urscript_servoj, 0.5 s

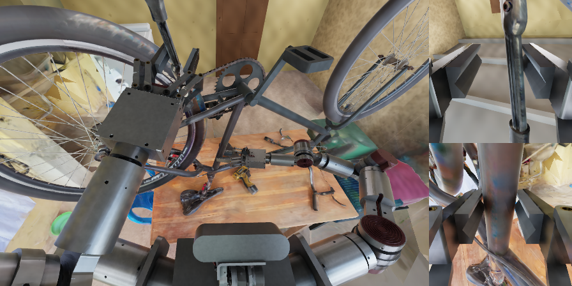R joints -19 42 28 -110 87 24 7, 390 8 382, 23 95 -21, 94 -27 -19, 31. L joints 77 -93 -135 -60 65 -55 -50, 262 102 886, 95 -23 20, 20 97 14, 40. Camera -60 46 1019, 64 -1 -77, -1 -100 1
servoj([-0.3343, 0.7389, 0.4832, -1.9218, 1.5270, 0.4239, 0.1238]) # right
rq_move(158) # right
servoj([1.3510, -1.6214, -2.3558, -1.0391, 1.1422, -0.9589, -0.8744]) # left
rq_move(131) # left

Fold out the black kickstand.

rq_move(194) # right
servoj([1.3832, -1.6382, -2.3610, -1.0482, 1.1784, -0.9045, -0.8092]) # left
rq_move(134) # left
